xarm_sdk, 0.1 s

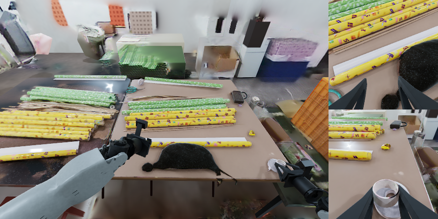R 517 -478 51, 96 10 -26, 11 -99 0, 35. L 573 152 149, 70 -30 -65, -39 -92 0, 48. Base. Camera 155 61 694, 76 1 -65, 1 -100 -1
right.set_servo_cartesian([517.1, -477.9, 50.6, 179.2, -74.6, 6.9])
right.set_gripper_position(329)
left.set_servo_cartesian([573.5, 151.8, 148.9, -179.9, -49.7, -23.3])
left.set_gripper_position(455)
base.move(0.0, 0.0, 0.0)

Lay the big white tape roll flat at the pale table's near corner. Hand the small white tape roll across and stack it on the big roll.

right.set_servo_cartesian([525.1, -484.3, 42.0, 178.9, -74.6, 7.1])
right.set_gripper_position(270)
left.set_servo_cartesian([568.2, 162.5, 139.6, -181.1, -49.4, -17.3])
left.set_gripper_position(466)
